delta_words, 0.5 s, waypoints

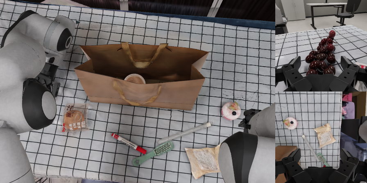R 286 797 100, -2 100 -3, -14 -4 -99, 85. L -395 1068 296, -39 33 -86, -91 1 42, 85. Camera 1095, 0 96 29, 100 0 0

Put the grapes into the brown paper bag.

R right 0 L left 4 down 10 near 8 tipaway 2
